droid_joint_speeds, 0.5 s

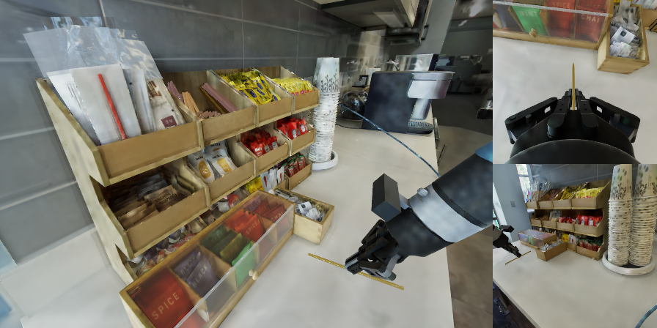R joints -177 -95 144 -169 -87 -5, 423 168 51, 49 8 -87, 16 -99 0, 7. Camera 398 519 400, 57 -71 -42, -79 -62 -3

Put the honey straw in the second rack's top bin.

[-0.17, -0.46, -0.24, 0.43, 0.26, -0.26, 0.92]
